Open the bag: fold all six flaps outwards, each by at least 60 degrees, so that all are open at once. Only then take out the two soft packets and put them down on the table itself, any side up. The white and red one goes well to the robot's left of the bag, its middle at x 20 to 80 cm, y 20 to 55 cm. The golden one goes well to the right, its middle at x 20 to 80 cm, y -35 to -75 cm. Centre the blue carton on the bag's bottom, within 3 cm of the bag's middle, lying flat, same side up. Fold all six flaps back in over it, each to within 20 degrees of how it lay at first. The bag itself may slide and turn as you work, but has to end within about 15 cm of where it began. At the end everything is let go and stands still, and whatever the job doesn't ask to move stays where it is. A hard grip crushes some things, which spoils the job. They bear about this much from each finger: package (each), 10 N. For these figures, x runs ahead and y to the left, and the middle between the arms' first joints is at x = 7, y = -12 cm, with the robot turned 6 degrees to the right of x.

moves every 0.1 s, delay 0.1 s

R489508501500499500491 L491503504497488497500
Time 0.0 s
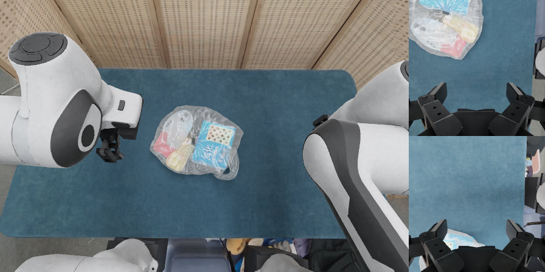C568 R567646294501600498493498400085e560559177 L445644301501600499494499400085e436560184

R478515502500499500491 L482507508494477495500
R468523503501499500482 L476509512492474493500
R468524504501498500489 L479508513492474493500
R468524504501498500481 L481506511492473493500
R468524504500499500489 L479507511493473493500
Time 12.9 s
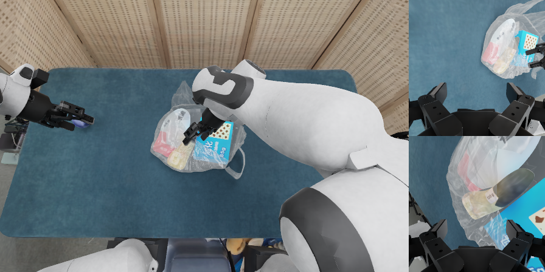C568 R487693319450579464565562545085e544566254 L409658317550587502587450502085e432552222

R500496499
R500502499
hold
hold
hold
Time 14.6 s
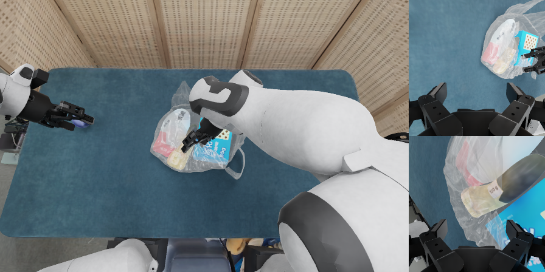C568 R486698313450579464565562545085e544566254 L409658317550587502587450502085e432552222

R489474475
R488471463
R496474456
R505479456
R506491497
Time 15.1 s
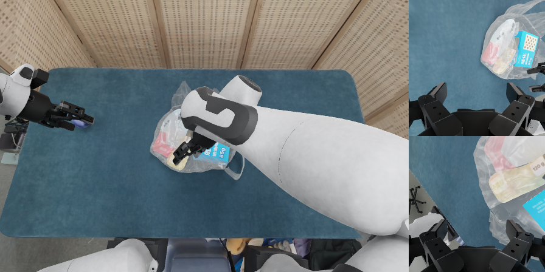C568 R482684297450579464565562545085e548558240 L409658317550587502587450502085e432552222

R499497536
R490503561500503500500
R489505555499506500500
R484502548501509499500
R482501549501511499500
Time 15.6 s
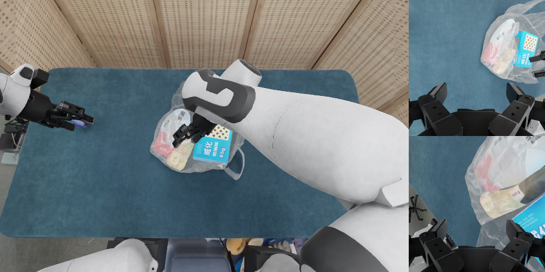C568 R480684313448579467567561542085e546561246 L409658317550587502587450502085e432552222

R482505550500512499500
R482506550500512499500
R488514533501510499500
R494524515501508500500
R499520501500504500500
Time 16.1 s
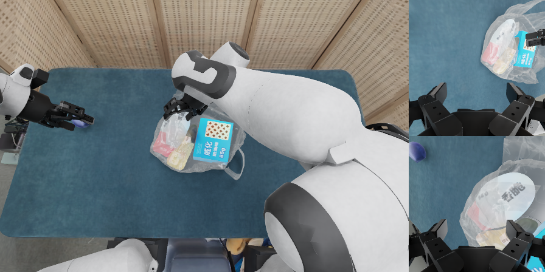C568 R471688337445581480576559527085e541570258 L409658317550587502587450502085e432552222

R499506501
R499494502
R501497500
R502500499
hold
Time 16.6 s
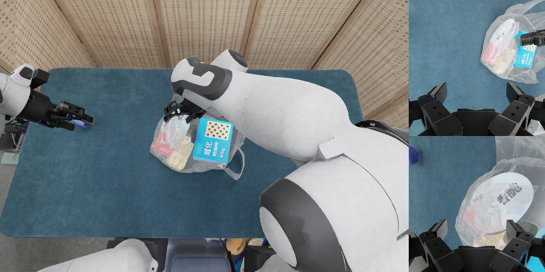C568 R471692337444581481577559525085e540571259 L409658317550587502587450502085e432552222

hold
hold
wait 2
R498512500
R496524500500501500500
R494522500
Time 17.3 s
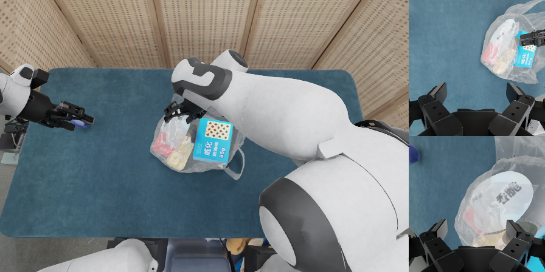C568 R471694337445581481577559525085e539572260 L409658317550587502587450502085e432552222

R494509500
R492496498
R490498494
R489499492
R489494494
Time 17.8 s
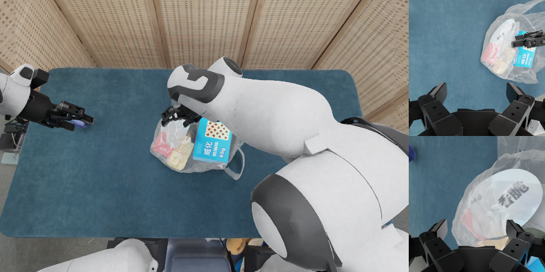C568 R467698335444581481577559525085e538573261 L409658317550587502587450502085e432552222

R489485494
R488481491
R481473489
R475466489
R467467497
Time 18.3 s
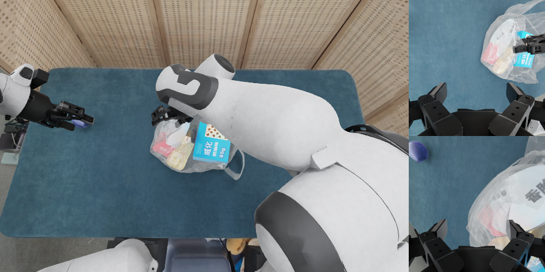C568 R459688331444581482577559525085e537570257 L409658317550587502587450502085e432552222

R464474505
R462489513
R460496516
R496501505
R534501493
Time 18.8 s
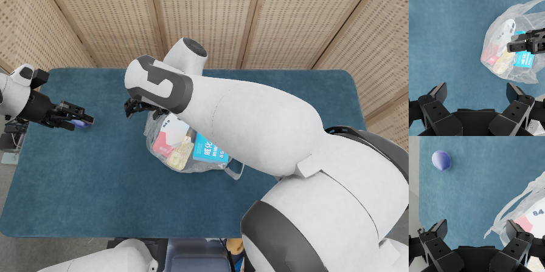C568 R442678334444581482577559525085e534571255 L409658317550587502587450502085e432552222

R557503477500504501500
R547504470500508502500
R533512464501510501500
R533514464501512501500
R536512465501512502500
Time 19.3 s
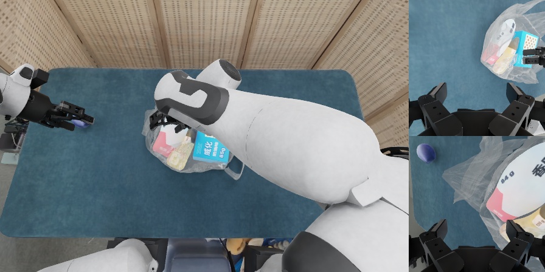C568 R464682322442580488579560515085e542562246 L409658317550587502587450502085e432552222

R536512464501512502500
R521521477500510501500
R508528490500509501500
R498519502500505501500
R500507502
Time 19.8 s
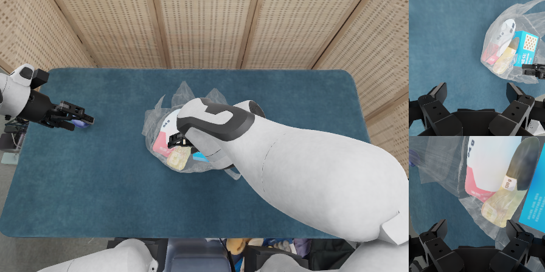C568 R476690311439579498579561501085e546558239 L409658317550587502587450502085e432552222

R500496501
hold
R501502499
hold
hold
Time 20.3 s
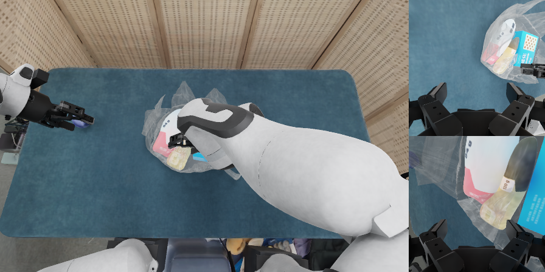C568 R476692311438579499579562501085e545559240 L409658317550587502587450502085e432552222

hold
R499513501
R498525503
R496522504
R496508504
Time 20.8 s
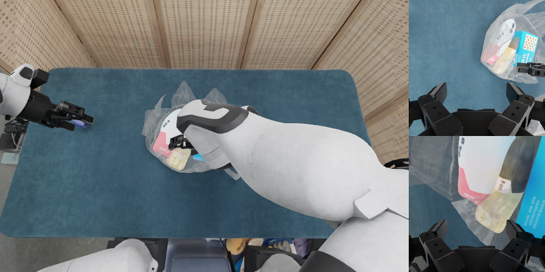C568 R476696311439579499579561500085e544561244 L409658317550587502587450502085e432552222

R492495504
R490498502
R488498503
R489494504
R488486504
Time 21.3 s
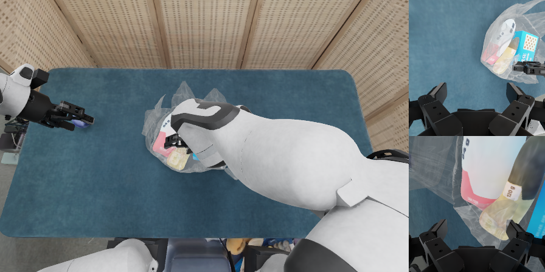C568 R471698313438579499579562501085e542562246 L409658317550587502587450502085e432552222

R486480504
R485472492
R486467479
R484473467
R481481466
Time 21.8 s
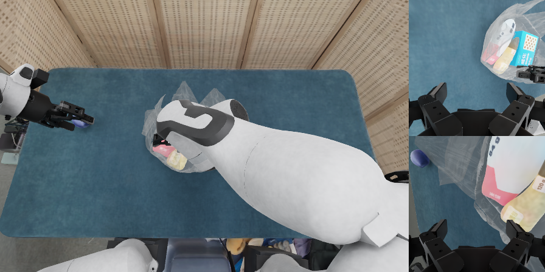C568 R463685309438578499578562501085e543559239 L409658317550587502587450502085e432552222

R505498499
R531505532
R535508538498505493495
R516508517496508486495
R497508500497510480491
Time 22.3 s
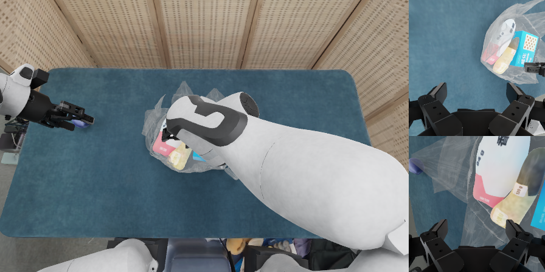C568 R471685314440580500580559497084e546558238 L409658317550587502587450502085e432552222

R503510502497511481495
R516515509495511482491
R511515509496511482494
R504513506496511482491
R506514507496511481495
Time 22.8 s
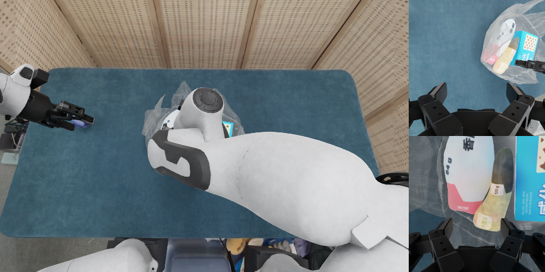C568 R473691316471596503593529477070e541559239 L409658317550587502587450502085e432552222

R509514509496511481491
R507513509496511481495
R502507504498506489500
R500501503500501497500
R502497501
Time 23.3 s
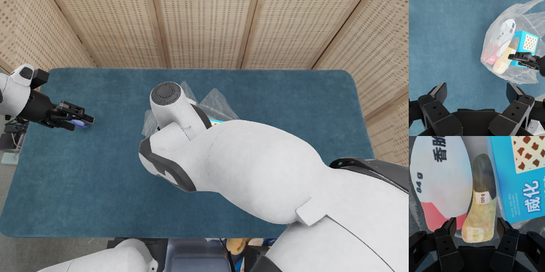C568 R475698318501600500592499460059e532565244 L409658317550587502587450502085e432552222

R503499499
hold
hold
R502511498499501500500
R504520497499502500500
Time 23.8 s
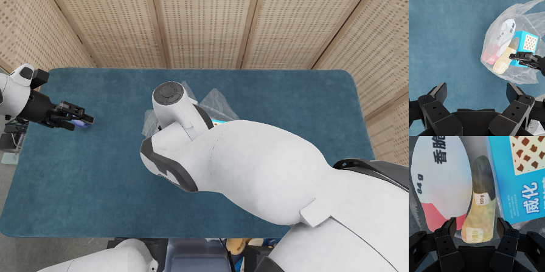C568 R476698318500600500592500460059e533565244 L409658317550587502587450502085e432552222

R505523498
R502518500
R500511500
R499511501
R499510501
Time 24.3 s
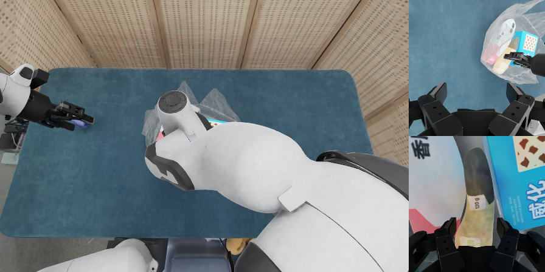C568 R477707317500600500591500459059e530567247 L409658317550587502587450502085e432552222

R500509501
R501509500
R501509500
R502509500500501500494
R503509500500501500494
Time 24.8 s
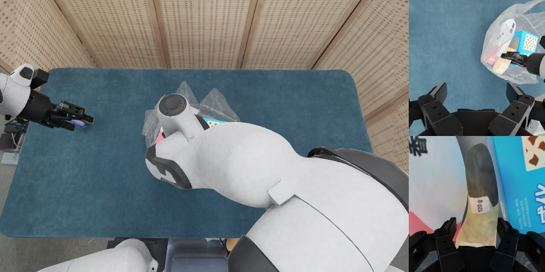C568 R477710318500600500591500459059e528569248 L409658317550587502587450502085e432552222

R503506500500500500488
R502504500500500500492
R502503500499500499494
R502503500
R502503500
